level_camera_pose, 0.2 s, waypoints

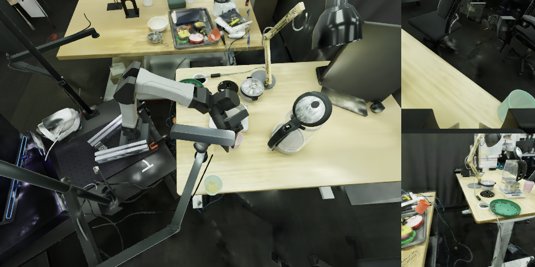R 112 696 295, 48 52 -70, -75 -17 -64, 28. Camera 831, 0 89 46, 100 0 0
R528674324548552430425483436028

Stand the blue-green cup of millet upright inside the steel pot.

R528673316532546417411485458028
